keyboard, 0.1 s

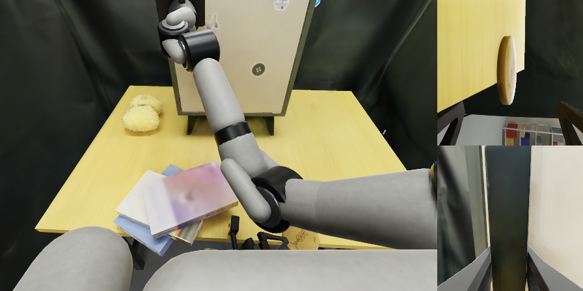R -103 117 614, -26 -18 95, 96 0 26, 30. L 151 594 203, 93 16 34, 17 -98 0, 90. Base. Camera 614, 0 72 70, 100 0 0

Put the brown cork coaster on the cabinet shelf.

R> x6 L> w2 x34
